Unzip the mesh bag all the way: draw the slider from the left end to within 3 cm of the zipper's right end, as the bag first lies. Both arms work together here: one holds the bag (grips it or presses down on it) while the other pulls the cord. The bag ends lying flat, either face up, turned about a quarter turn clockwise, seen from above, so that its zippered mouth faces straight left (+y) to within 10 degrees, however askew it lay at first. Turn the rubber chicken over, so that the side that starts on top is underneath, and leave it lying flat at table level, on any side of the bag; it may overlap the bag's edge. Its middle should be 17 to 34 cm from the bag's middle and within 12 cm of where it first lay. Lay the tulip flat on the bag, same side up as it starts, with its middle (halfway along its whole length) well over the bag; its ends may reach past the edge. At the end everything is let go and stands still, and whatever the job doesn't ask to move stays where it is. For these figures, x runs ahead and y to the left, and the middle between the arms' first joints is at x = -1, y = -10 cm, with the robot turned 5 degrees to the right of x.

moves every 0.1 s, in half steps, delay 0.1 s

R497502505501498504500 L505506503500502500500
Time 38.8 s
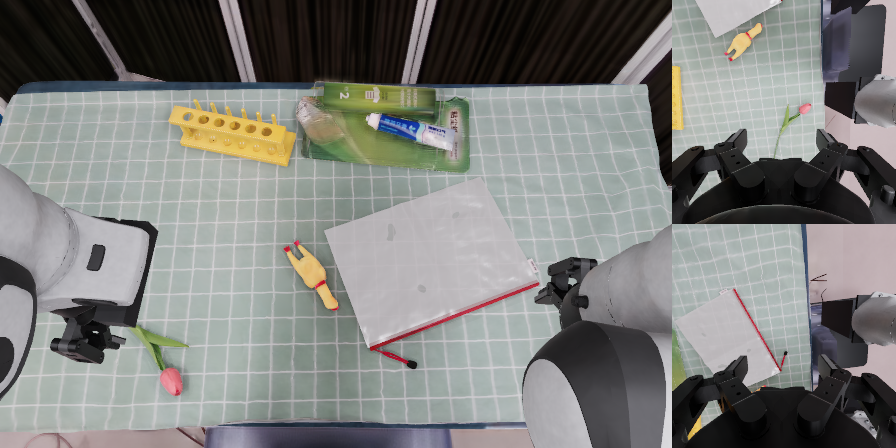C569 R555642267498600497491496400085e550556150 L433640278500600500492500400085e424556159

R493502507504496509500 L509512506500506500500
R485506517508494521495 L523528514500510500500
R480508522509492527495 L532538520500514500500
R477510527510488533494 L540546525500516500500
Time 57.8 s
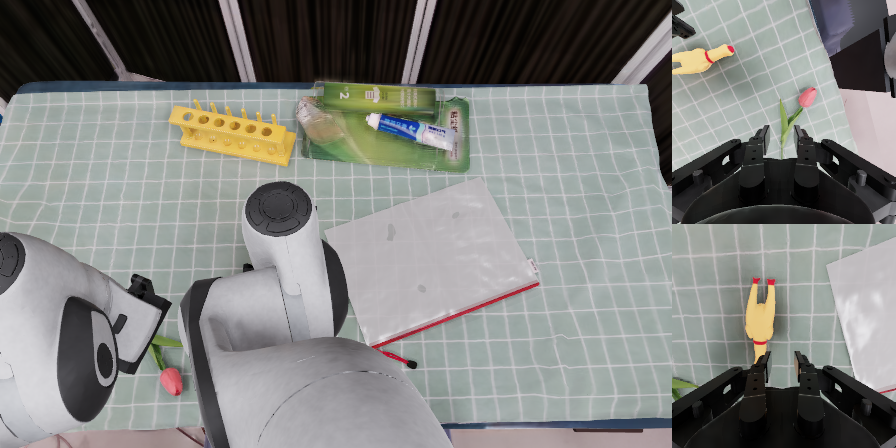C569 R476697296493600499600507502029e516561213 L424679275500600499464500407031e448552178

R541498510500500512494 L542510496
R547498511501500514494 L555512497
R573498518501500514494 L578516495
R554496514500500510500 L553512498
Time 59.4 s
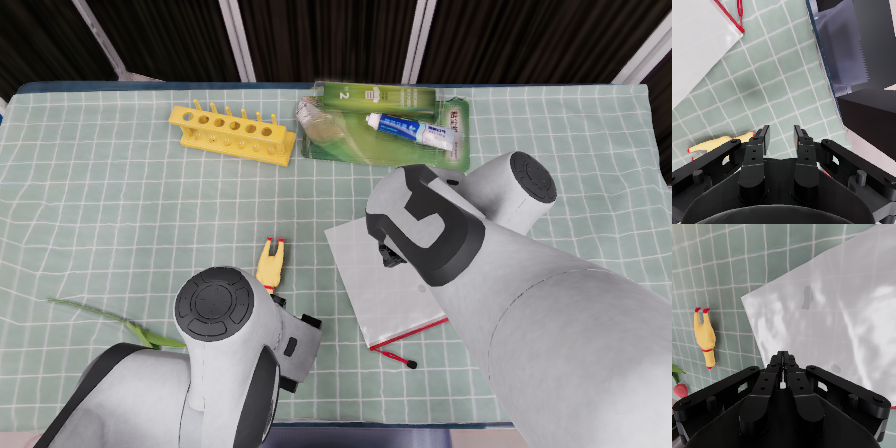C569 R517696307463593499593537501001e536558222 L468688270500600500464500407031e447552182

R523510512501498506500 L545512499
R509516506501498504500 L555514499
R524524508501500506499 L580516494e507498546
R524514508 L551510498e506500529
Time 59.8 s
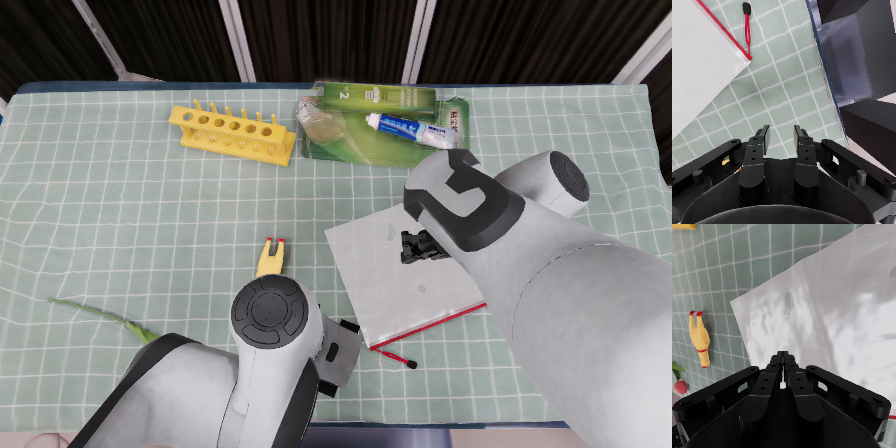C569 R526699309457590498590543502001e537560227 L482691269500600500464500407031e448551188

R507504505 L543510500
R493500504 L557512499
R496500501 L581514496
L551510500
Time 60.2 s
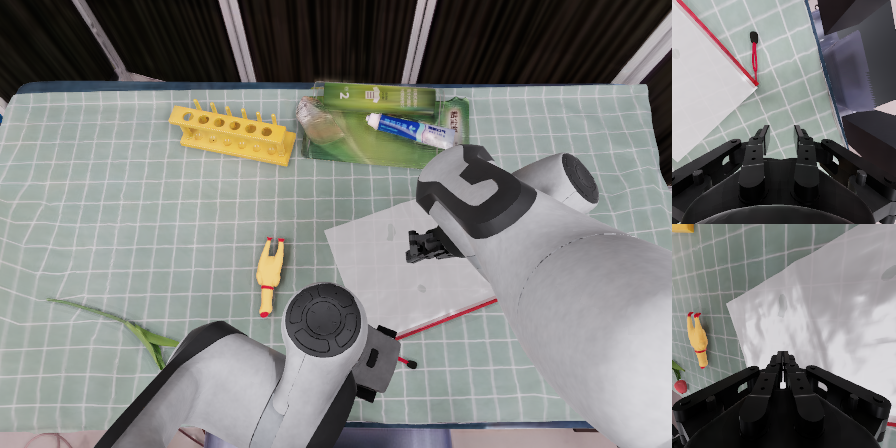C569 R528700310455589499589545502001e538562229 L492693267500600500464500407031e449551195

L545510501
L558514497
L586514493e588526470
L572514494e583526467
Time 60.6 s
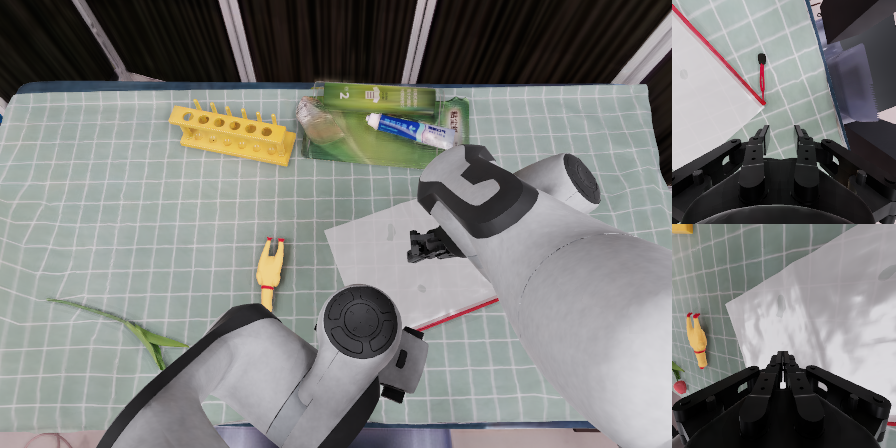C569 R528700310455589499589545502001e538562229 L503695267501600500464500407031e450552203

L567526491e588534468
L559522499
L556516503
L547514503
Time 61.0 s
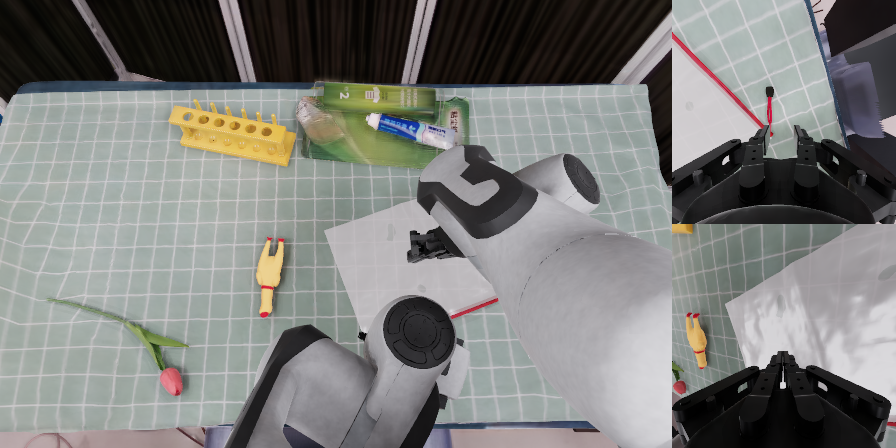C569 R528700310455590499589545502001e538562229 L514699266500600500464500407031e464557197

L535510501
L525510503
L521508504
L521508504
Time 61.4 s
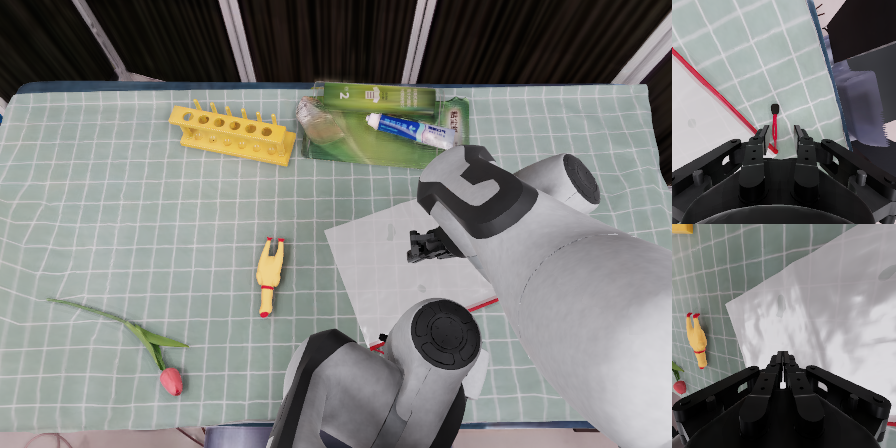C569 R528700310455589499589545502001e538562229 L522702266500600500464500407031e472561196

L517508503
L515506503
L515504503
L515504505
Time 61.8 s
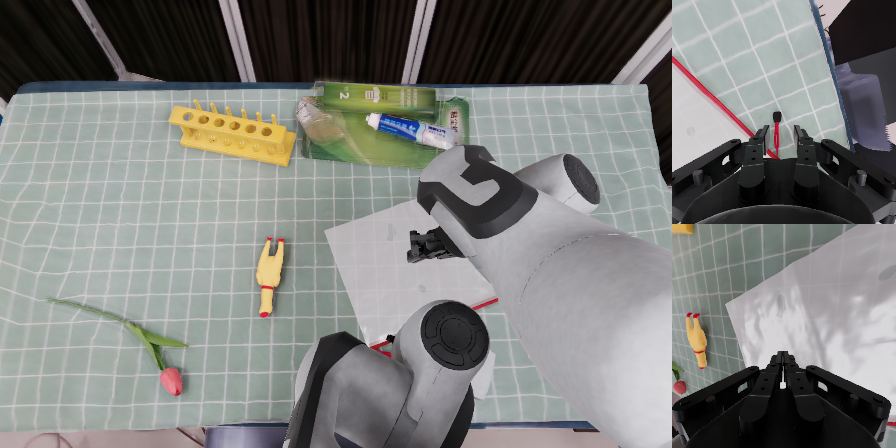C569 R528700310455589499589545502001e538562229 L524705266500600500464500407031e475564196

L515504503
L511502502
L509498502
L505496503
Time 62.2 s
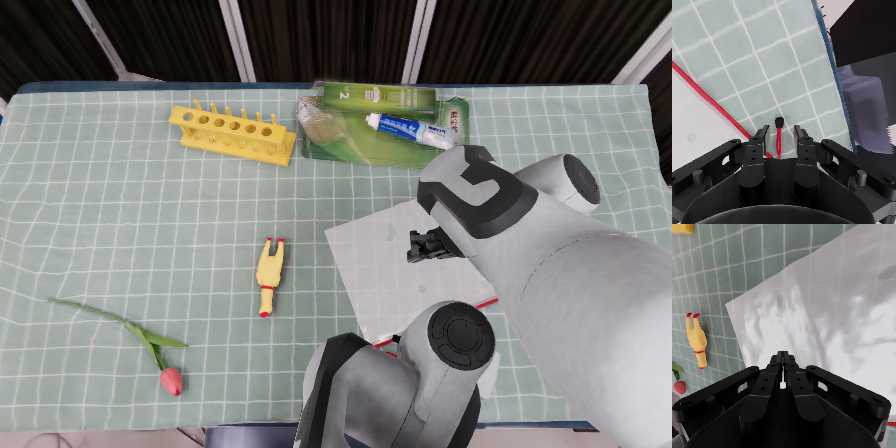C569 R528700310455589499589545502001e538562229 L526706266500600500464500407031e477565196

L505496503
L505496503
L505496503
L502496502
hold
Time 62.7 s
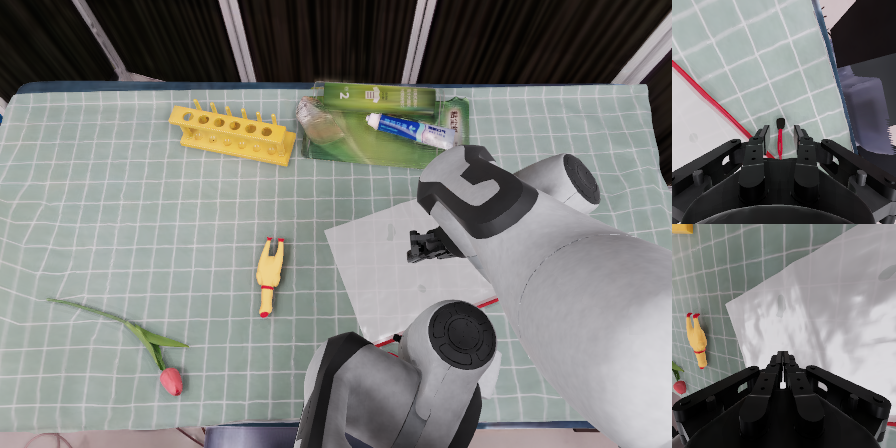C569 R528700310455589499589545502001e538562229 L526706266500600500464500407031e477565196

hold
R502504500499500506499 L502502500
R504508501499500515499 L504506499
R508512500498500521499 L504512501500502502500
R511514504498500523499 L507516503
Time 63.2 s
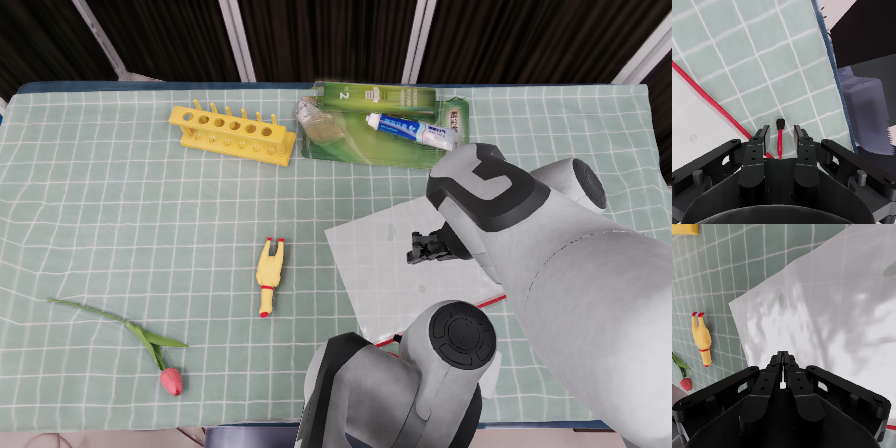C569 R529701310450586499586550502001e539562231 L527706266500600500464500407031e477565196

R503510504501500514499 L505510503
R501510504 L502510500
R496512503500500502499 L500512500
R498514500 L500514500
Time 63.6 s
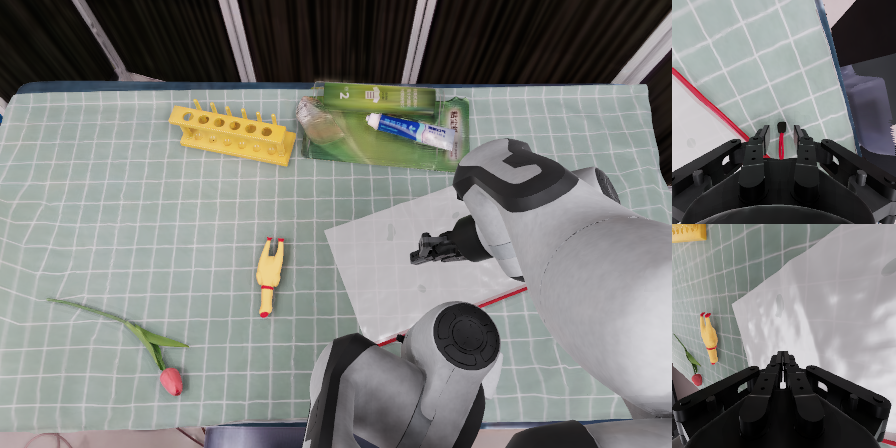C569 R530703310443582499582557502001e541564234 L527708266499600500463499407031e479567196

R504516501 L502514502
R500514502 L504514501
R498512502 L502514502
R498516502 L501514504
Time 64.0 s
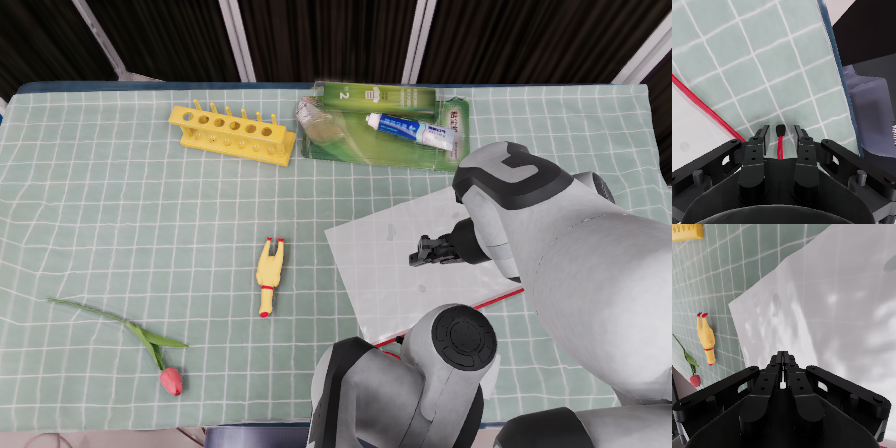C569 R530705310442581499581558501001e541566236 L527710266499600500463499407031e480568196

R503516504 L500514502
R501516504 L500514502
R500514502 L500514502
R500500500 L500500500
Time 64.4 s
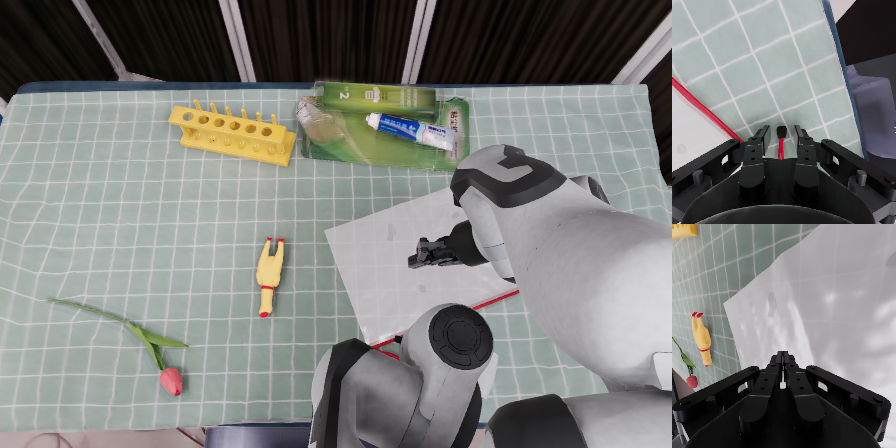C569 R530707310442581499581558501001e540567238 L527712266499600500463499407031e481569197

R500500500
L500498500
hold
hold
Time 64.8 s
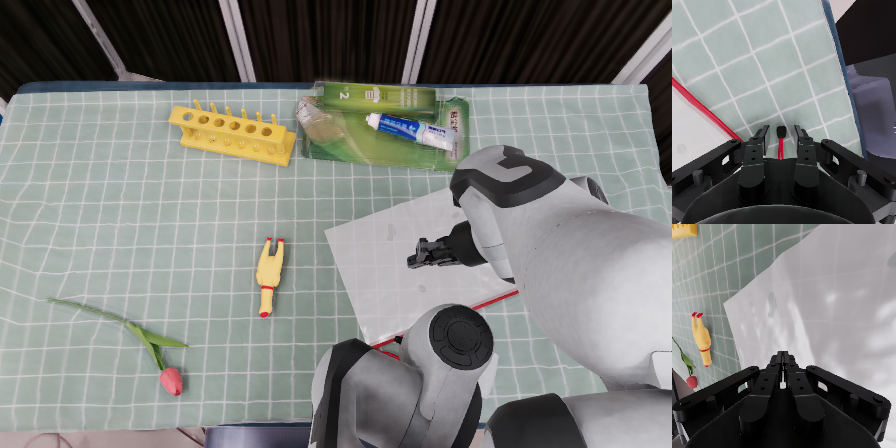C569 R530708310442581499581558502001e540567238 L527712266499600500463499407031e481569197

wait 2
R500504502 L500498500500500500469
R500506500 L500496500500500500469
R500508500 L498496500500500500473
R500508500 L498498498500500500482
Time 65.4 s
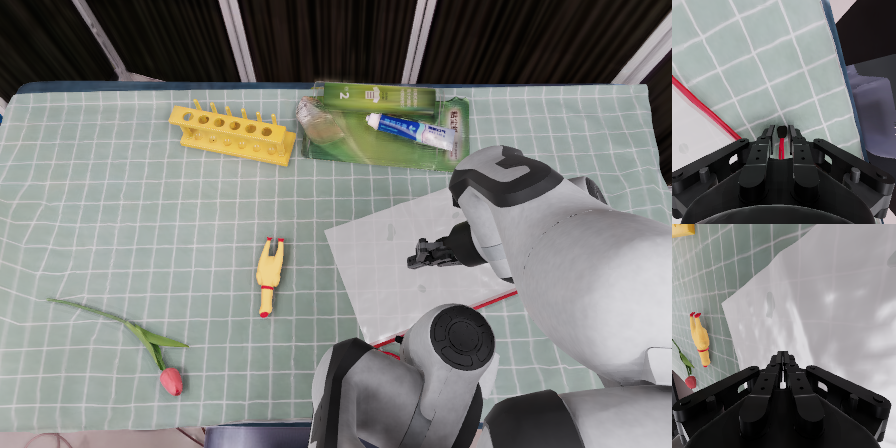C569 R530709310442581499581558501001e540568238 L527711266499600500463500407015e481569197

R500508502 L498500498498500500487
R500500500 L500500500500500500487
L500500500500500500487
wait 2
R500504500
R500506500 L498500500
R500508500 L482498502500512500490
R500508500 L464498505500522500490
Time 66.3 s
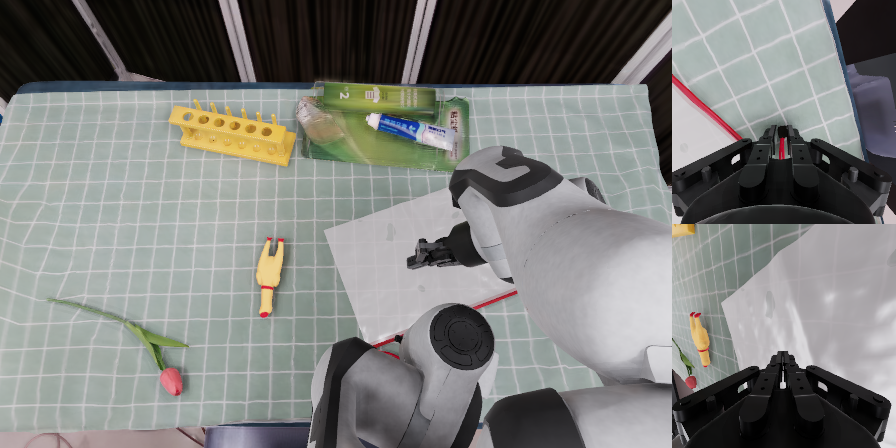C569 R529709310442581499581558501001e540568238 L527711266499600500462500408013e481568197

R502508500 L447498510500532500490
R506508499 L438498516500538500490
R508508498 L437500521500540498490
R508508498 L438500525500540498490
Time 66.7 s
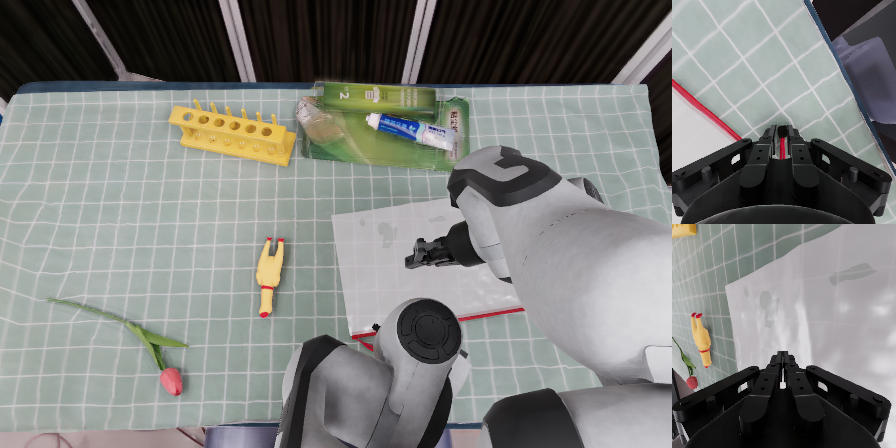C569 R529709310441581499581559501001e540568238 L518711268498600500444499417013e477565200

R508508498 L441500532500540500490
R507508496 L445500533500540500490
R506508497 L449500539500540500490
R506508497 L447498543502540498490
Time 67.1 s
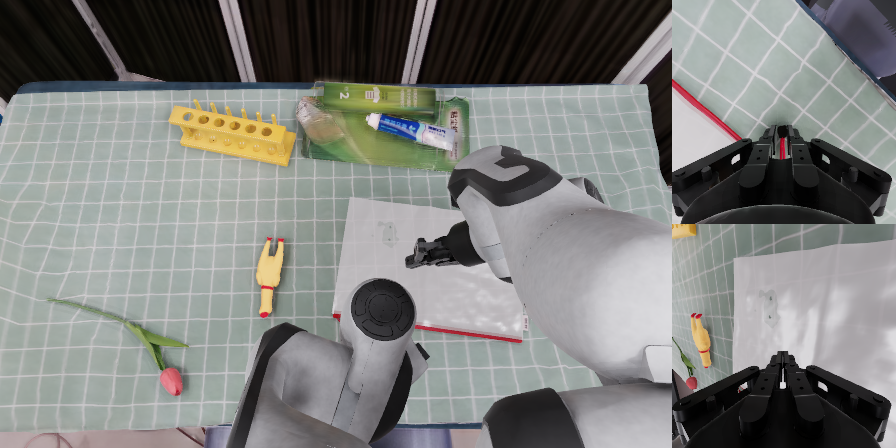C569 R529709310441581499581559501001e540568239 L505711274499600500420499441013e472563206

R506508497 L450498548502538498490
R506508497 L453498550500538500490e493502528
R505508495 L460500555500540500490e499506527
R507508495 L462500556500540500490
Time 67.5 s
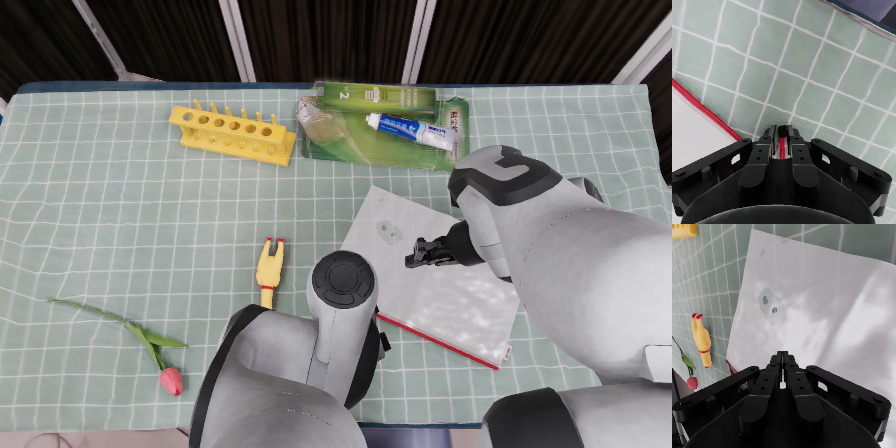C569 R529709310441581499581559502001e540568239 L495711283499600500406499466013e469562213

R505508495 L465500562500538500490
R505508495 L468500563500538500490
R505508495 L474500566500540500490
R505510493 L479502567502540500490
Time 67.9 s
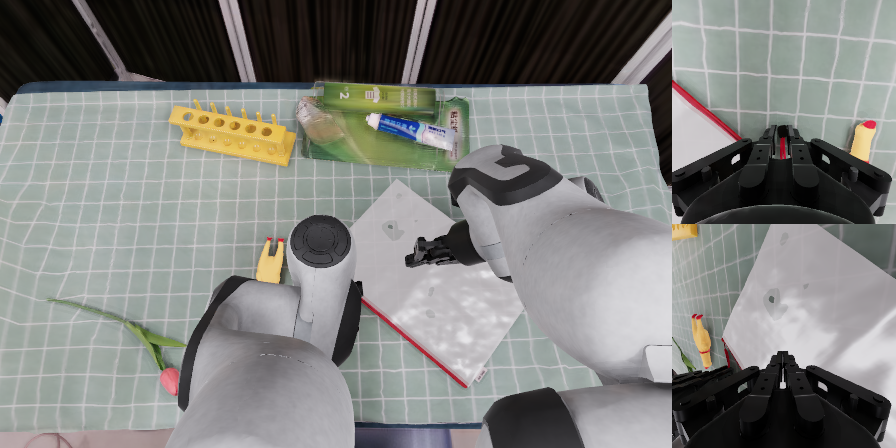C569 R529709310441581500581559502001e540568239 L489711294499600500400499495013e469564219

R505508493 L483500571500540500490
R505508493 L487500570500540500490
R503508493 L492498573500540500490
R503508493 L496498574502538500490
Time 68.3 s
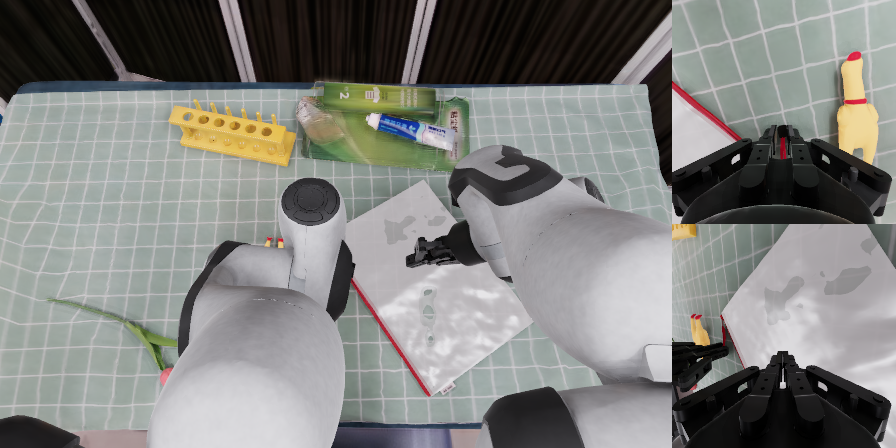C569 R529709310441581500581559502001e540568239 L487711307499600500403499525013e469567226

R503508493 L502500571502538500490e507526535
R502508491 L505500564500534500490
R500508492 L503498548500522500490
R500506492 L504498540500518500490
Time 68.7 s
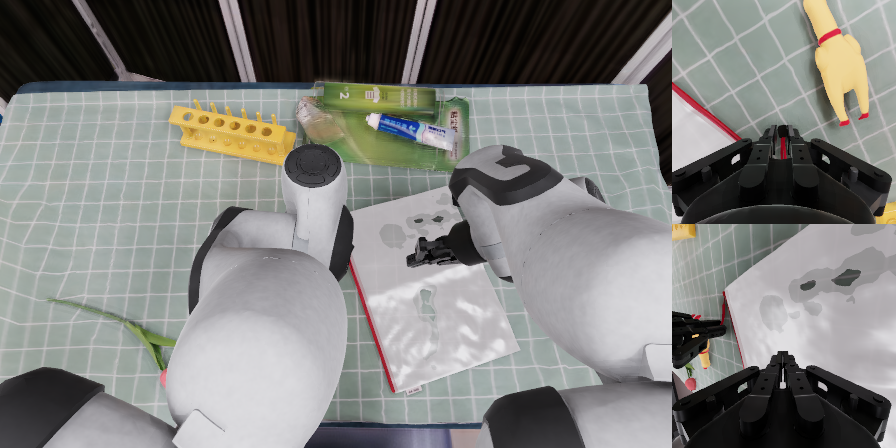C569 R530709311442581500581558502001e540568239 L487711318499600500412499548013e470571232

R500506492 L503498538502518500490
R500508492 L505498536502516500490e487508527
R498506492 L504498532502514500490e484506523
R498506492 L501498528502512500490
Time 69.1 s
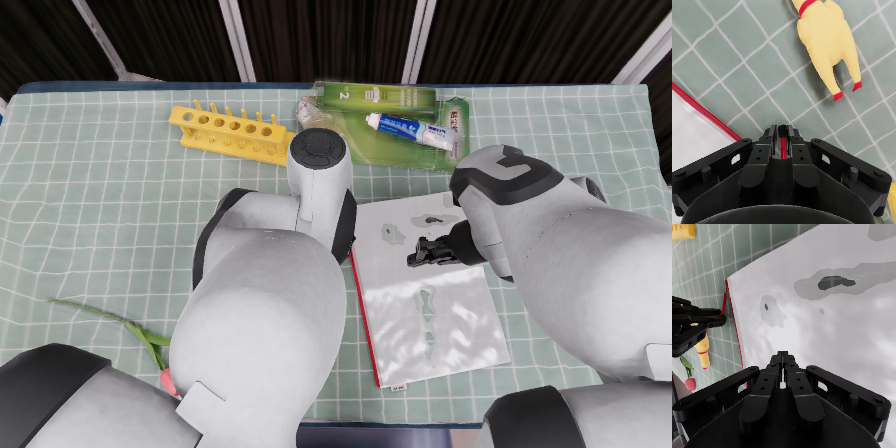C569 R530709311442581500581558502001e540568239 L489711323499600500418500557013e470573236

R498506490 L501498524502510500490
R498508490 L502500522502508500490
R498506490 L503498524502508500490
R498506492 L503498524502508500490
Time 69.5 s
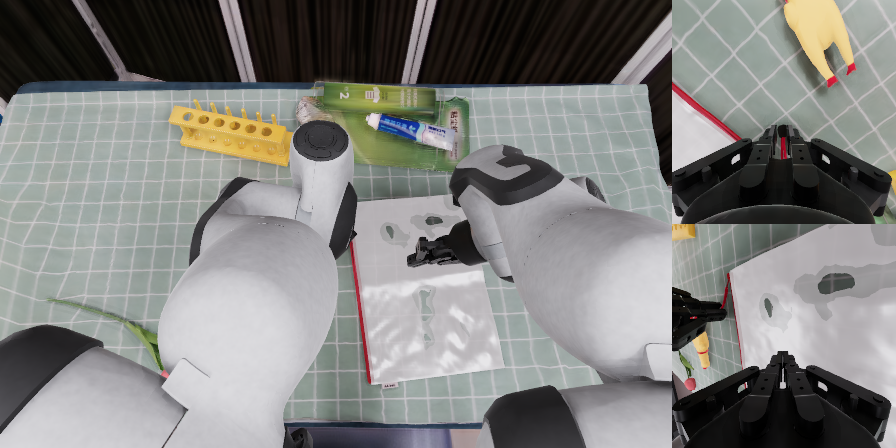C569 R530709311442581500581558502001e540568239 L490711326499600500423500564013e468574239

R498506492 L500498518
R498506490 L499498515
R498506490 L498498511
R498506490 L498498511
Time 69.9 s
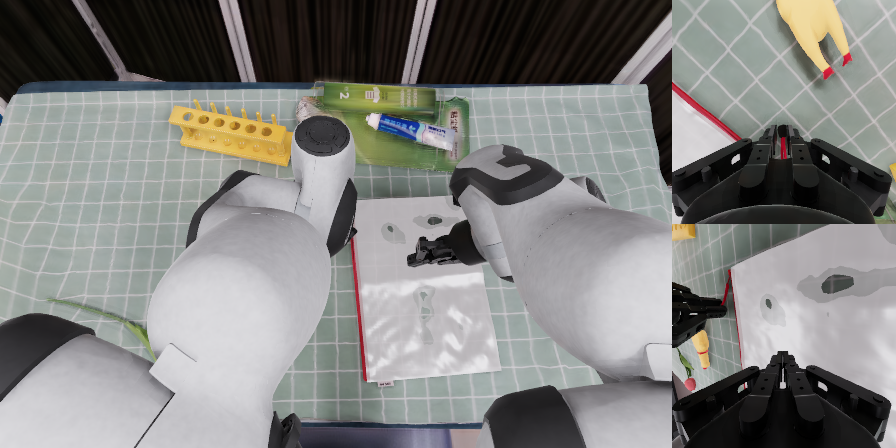C569 R530709311442581500581558502001e540568239 L490711328500600500425500566013e466574240

R498506490 L498498511
R498506490 L498498511
R498506490 L498498511
R498506490 L498498511
R498506490 L497498496
R498506490 L499498484
R498506490 L499498453
R498506492 L500498429
R499506494 L498498419
R499506494 L496498450
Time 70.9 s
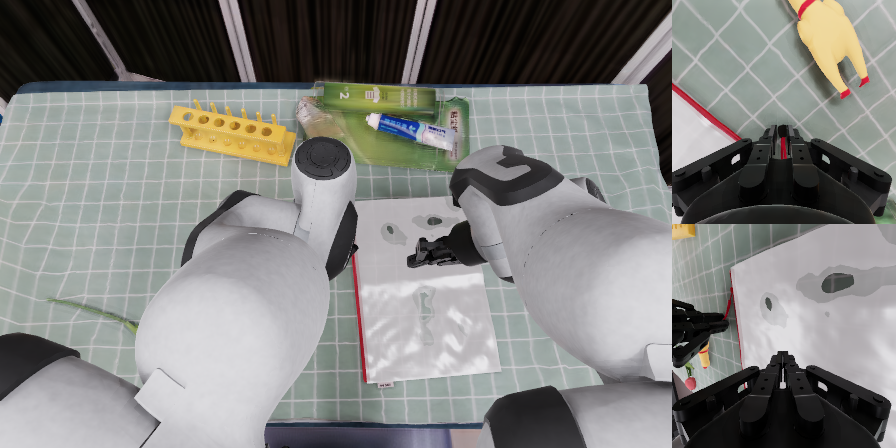C569 R530709310442581500581558502001e540568239 L491711320500600501424499566013e465571237

R499506494 L495498452
R499506494 L495498444
R499506496 L494498420
R501506496 L493498444
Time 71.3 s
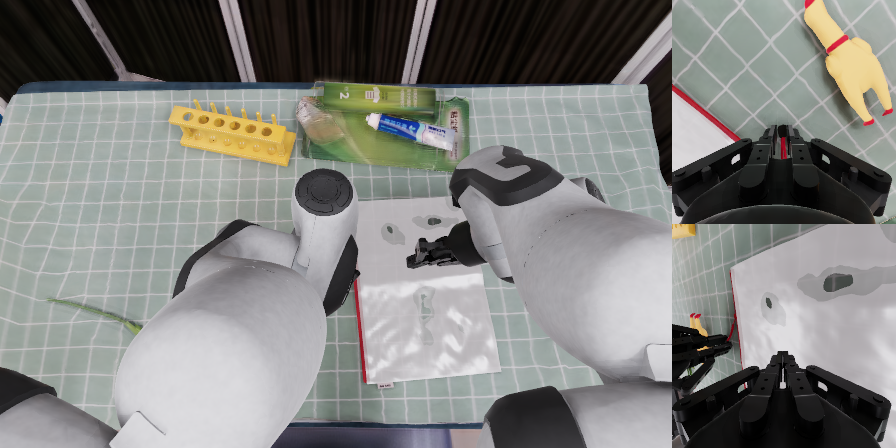C569 R529709310441581499581559502001e540568239 L492711307500600501425499566013e464566231

R501506496 L492498451
R502506498 L491498445
R502506498 L493498422
R504506497 L491498445
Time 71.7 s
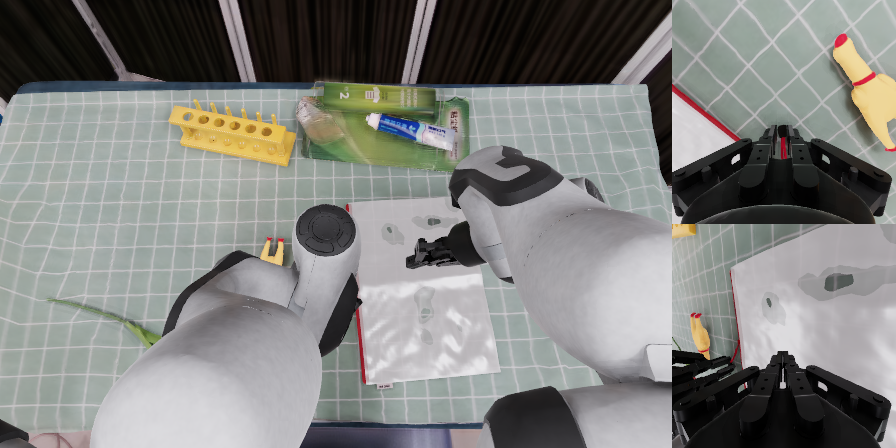C569 R529709310441581499581559502001e540568239 L492711297500600501425499566013e462563226

R504506497 L488498451
R504508497 L489500443
R506508497 L490500420e490480459
R506508497 L489500445e496488468
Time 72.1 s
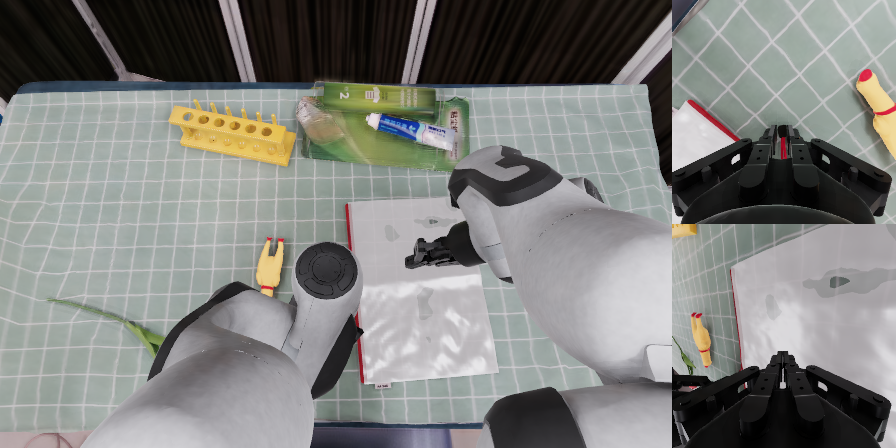C569 R529709310441581499581559502001e540568239 L493711283500600501425499566013e460559220

R508508498 L490500451
R508508498 L489500445
R508508498 L491500422
R508508498 L491500445
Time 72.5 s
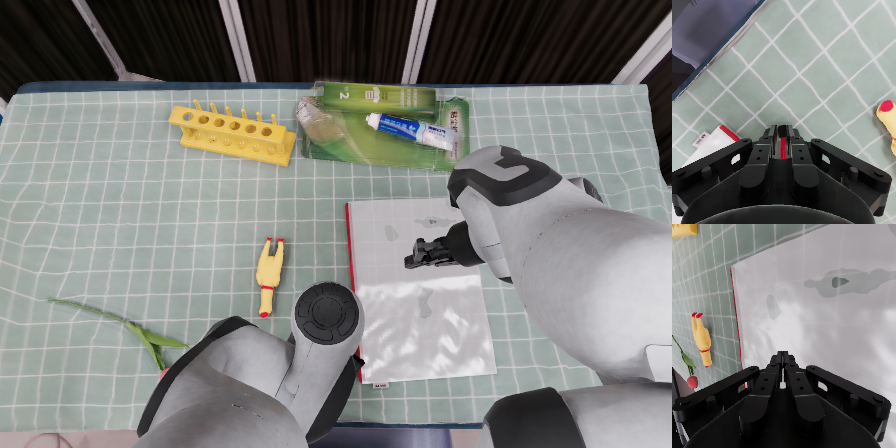C569 R528709310441581499581559502001e540568239 L493711271500600501425499566013e458557214

R510508498 L490500451
R510508498 L490500451
R510508498 L492500438
R510508498 L493500453
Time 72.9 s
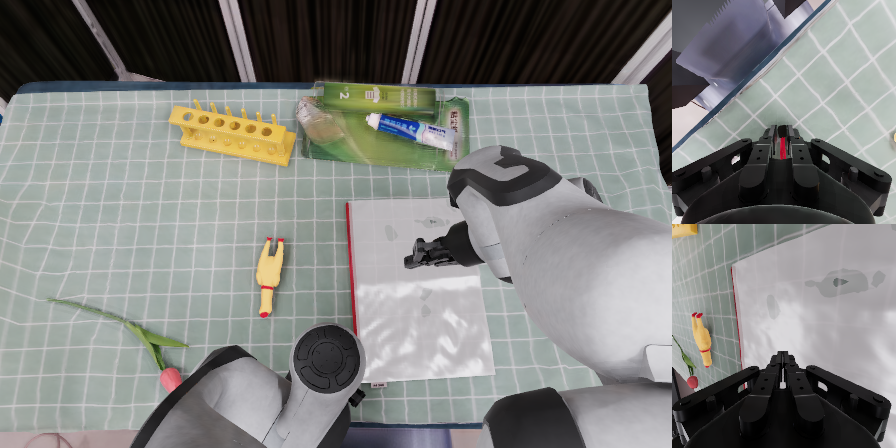C569 R528709310441581499581559502001e540568239 L493711260500600501425499566013e455555210

R510508498 L492500471e497496482
R510508498 L493500475e499496484
R510508498 L495502474
R510508498 L494500481
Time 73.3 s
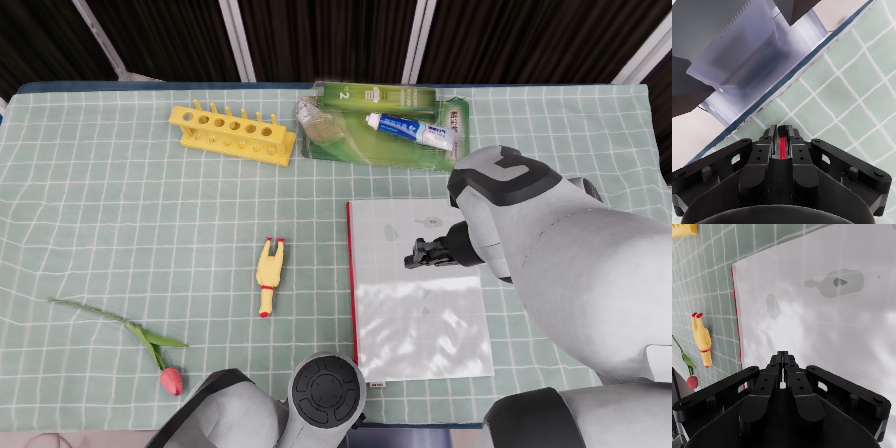C569 R528709310441581499581559502001e540568239 L493711253500600501425499566013e454554207

R508508498 L493500485
R508508498 L493500483
R508508498 L495500483
R508508498 L494500489
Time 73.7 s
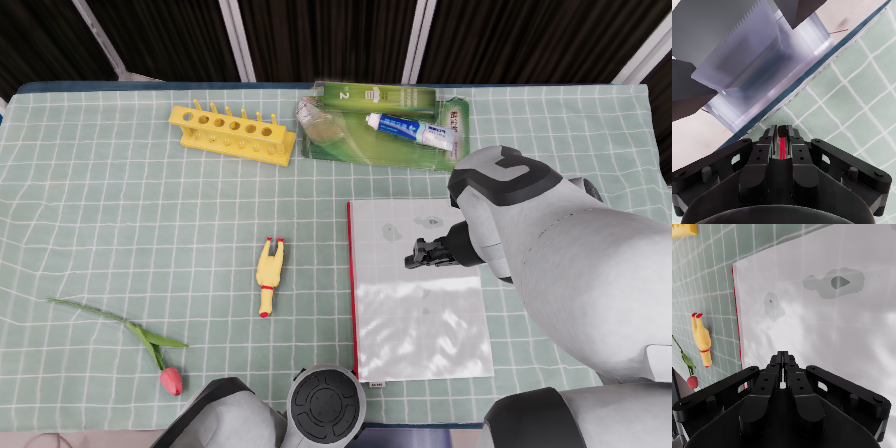C569 R529709310441581499581559502001e540568239 L493711250500600501425499566013e453553206

R508508498 L494500491
R508508498 L495500493
R508508498 L495500493
R508508498 L495500497
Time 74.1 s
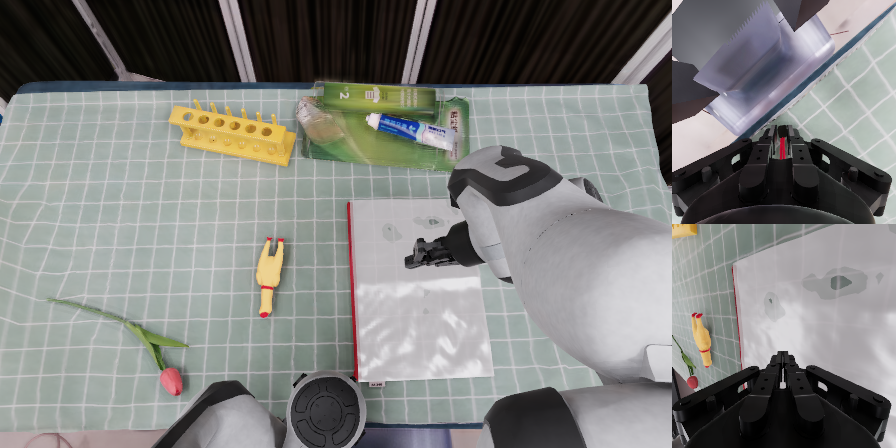C569 R529709310441581499581559502001e540568239 L493711248500600501425499566013e453553206

R508508498 L494502501
R508508498 L494502501
R508508498 L496500501
R507508496 L498500498
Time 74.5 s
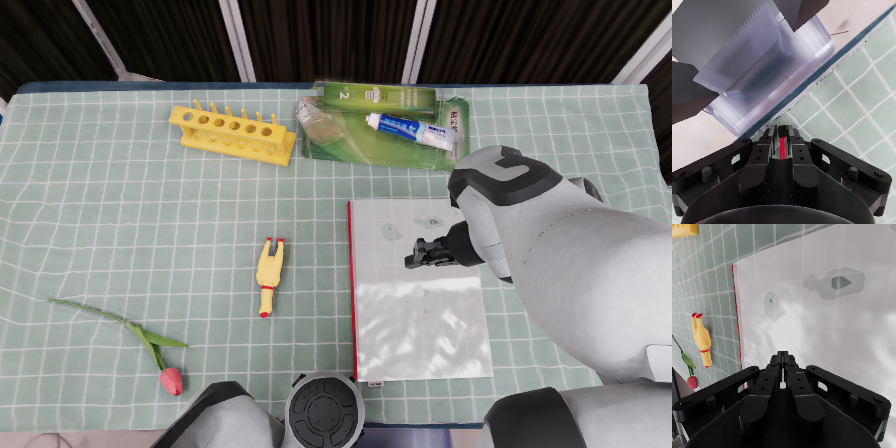C569 R529709310441581499581559502001e540568239 L492711248500600501425499566013e453553206

R507508496
R507508496
R508508498
R508508498
R508508498 L500500500500500500517
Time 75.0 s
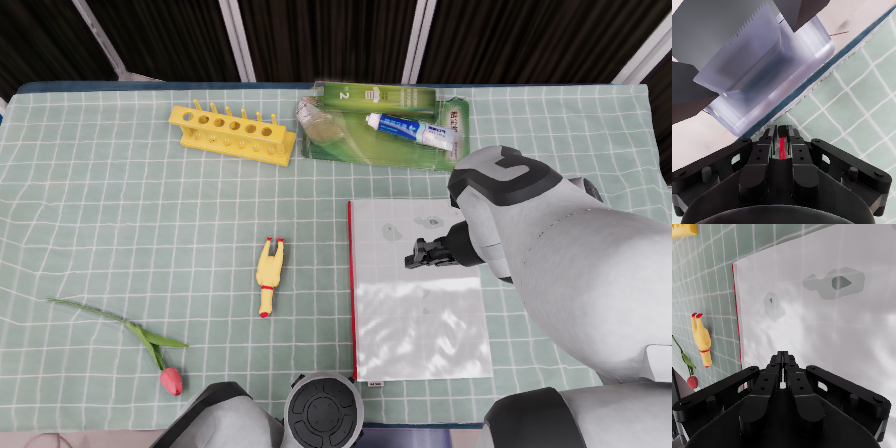C569 R529709310441581499581559502001e540568239 L492711248500600501425499566013e452553206

R508508498 L500500500500500500517
R508508498 L500500500500500500517
R506506497 L502500500500502500509
R506496497 L504490499
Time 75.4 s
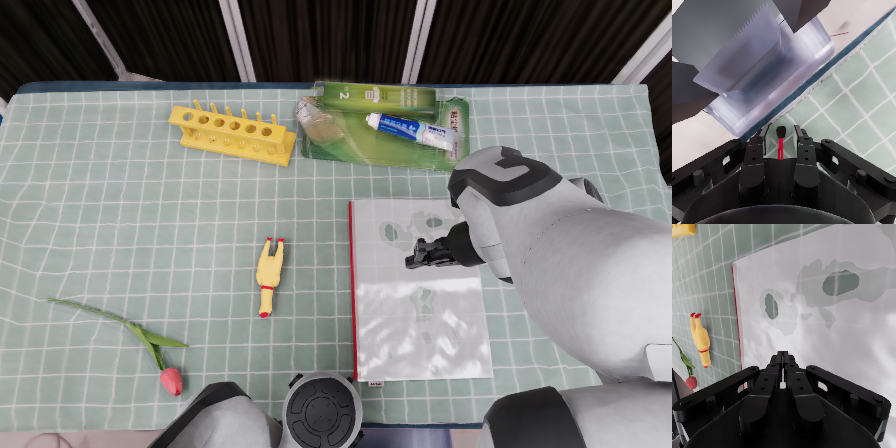C569 R529709310441581499581559502001e540568239 L491711248500600501424499566030e451552206

R506486497 L502480500
R509466496 L494462501498494500500
R506446497500500498499 L485452505498490500500
R511440496501500496514 L474448511500482500500
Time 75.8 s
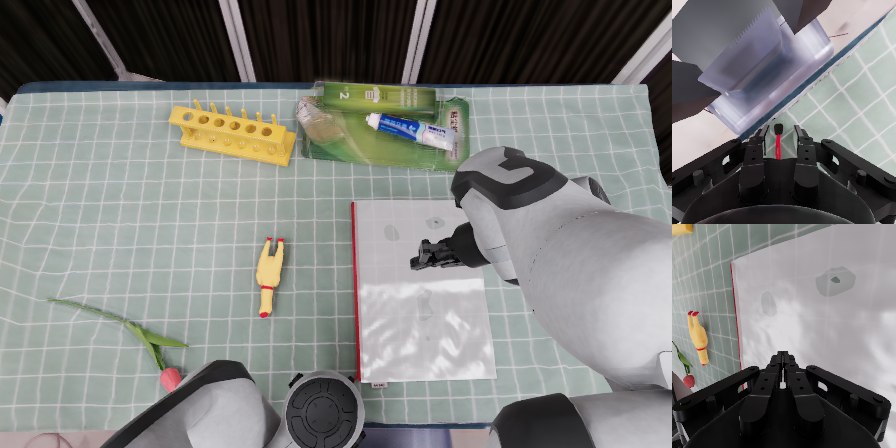C569 R531708309443582499582557502001e541567238 L492707248500600501424499565031e445551207

R520450488500500492500 L466450515500474500500
R531464484500502490500 L456466515500472500500
R532462486498502492494 L458476512500474502500
R534456485500500490500 L447488519502470502500
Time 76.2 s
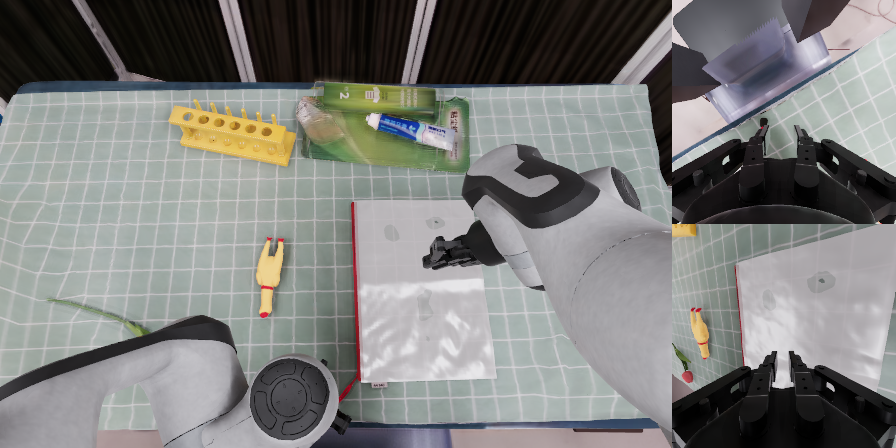C569 R538699307449586499586551502014e544561229 L484697251500600500413500549031e419550209

R537456482500500488500 L438494525502466502500e442506487
R524466487500500492500 L451500518500478500500e458506494
R524466485500500492508 L452500518500478500500
R534466485500500490508 L445500523500470500500
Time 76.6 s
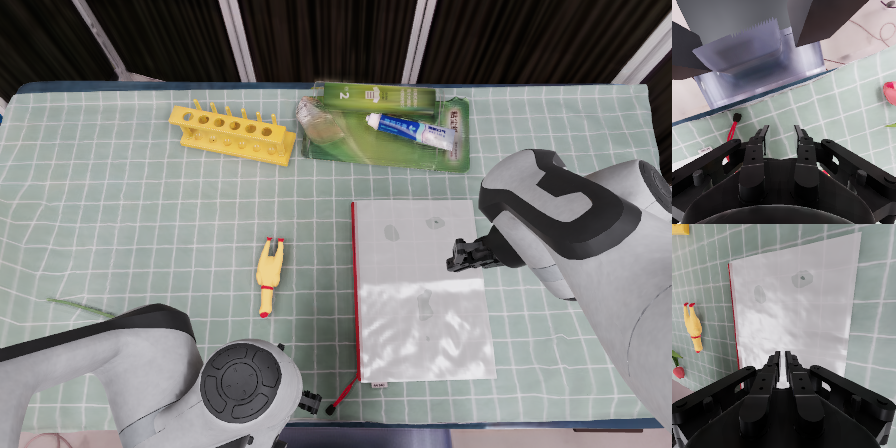C569 R545693304456590499590544502009e547556222 L473696255500600500405500530031e409551206

R526464487500502492506 L449502520500478500500
R526462485501502494500 L451500518500478500505
R533466483500500490500 L447500521500470502505
R528468486500500492500 L451500522500476502500e471508487
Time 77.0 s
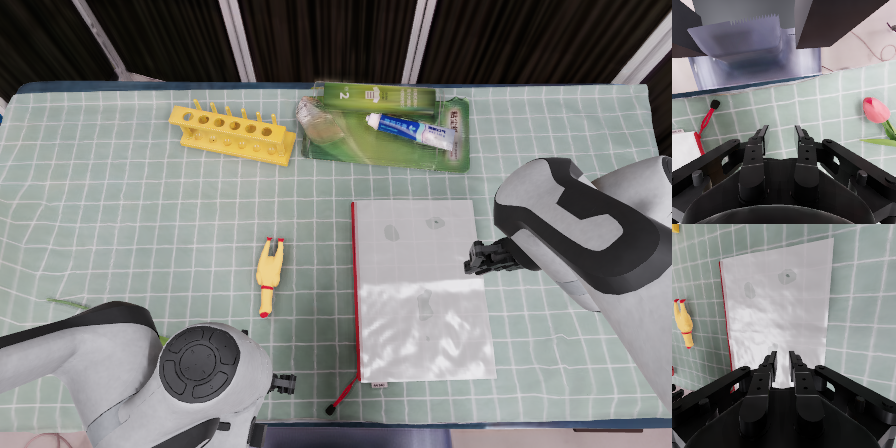C569 R553688301463593499593537502016e551553215 L463696259500600500401500510034e405551203

R526462485500502492508 L451500520500478500500e465510487
R533464483500502488508 L447500519500470500500
R528470486500502490505 L451500522500478500500
R528466484501500494500 L449500520500478500500
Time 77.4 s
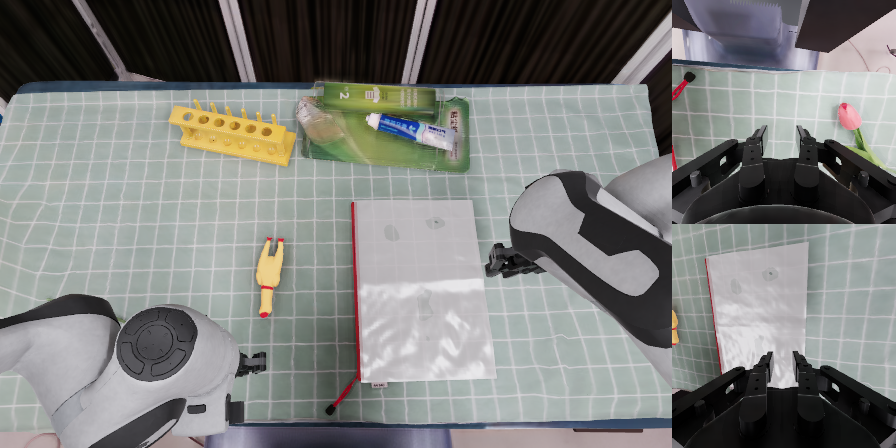C569 R561682298472596500596528502024e555551208 L452697264500600500400500491036e400553200

R533466483498500490500 L447500521500470500500
R528468486498502492500 L449500520500476502500
R527464482500502492508 L447500521500478502500
R535466481500500490508 L447502521500470500500e484506493
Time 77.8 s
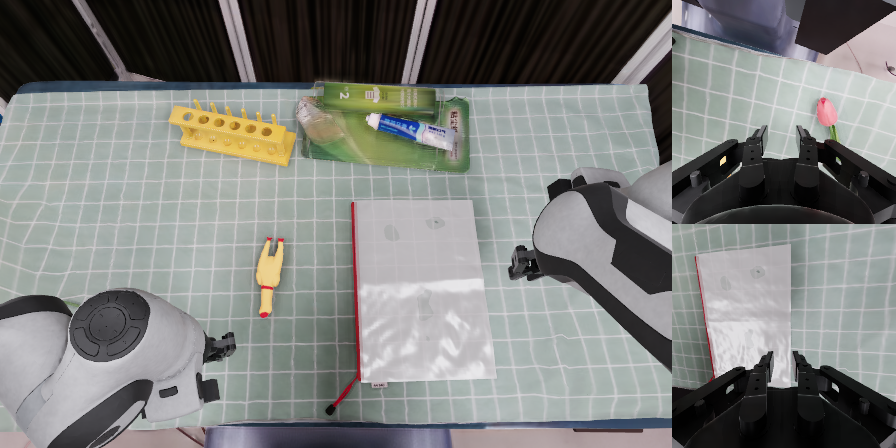C569 R567677296478598499598522502025e558549201 L442697267500600500404500473036e398553197

R530468486500502490506 L449500522500476500500e482506493
R529466482500502492500 L449500520500478500500
R533468481500500490500 L447500521500470502500
R529470484500502492500 L449502520500476502500
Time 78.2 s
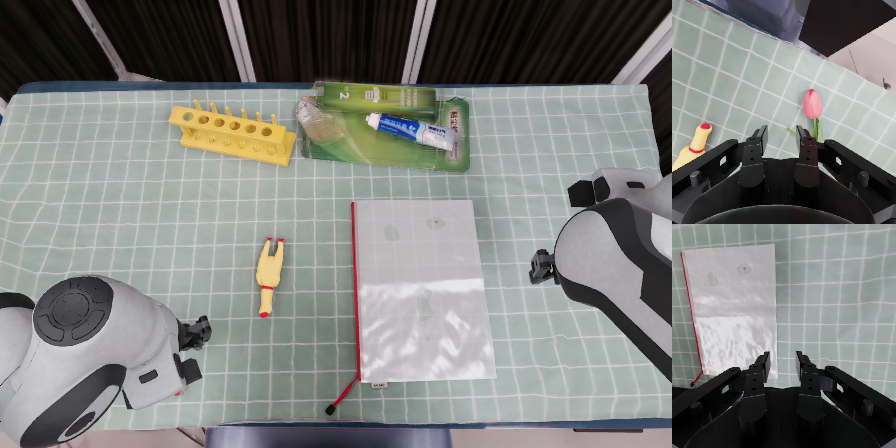C569 R574672293485599500599515502032e561549195 L433697271501600500410501457036e396554195

R531466482498502492508 L449502520500478500505e494502501
R535466481498500488508 L449502520500470500505e493504505
R528470486500502490505 L449500522500476500500
R528466484501502494500 L453502519500478502500
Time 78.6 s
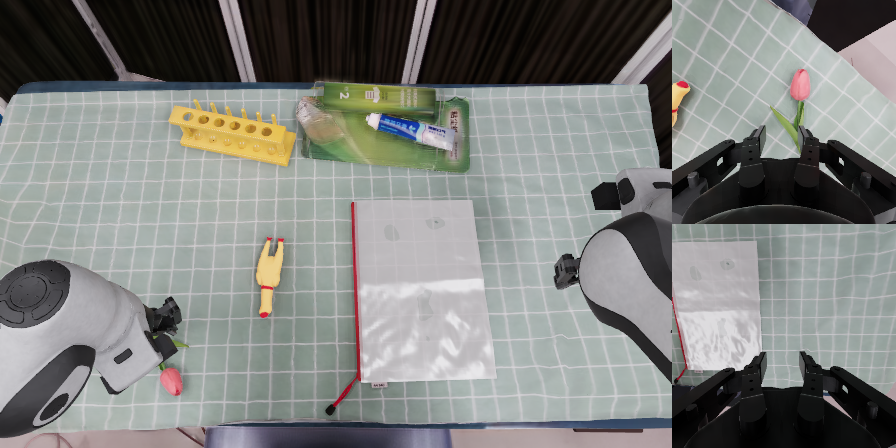C569 R583666290494600500600506503041e562549188 L420697275500600501422501437041e395554196

R526474485500502492500 L456508517498476500500
R528472484500502492500 L450506524500476500500
R514478489 L463510520500482500500
R502488491500502498500 L476512513500486500500
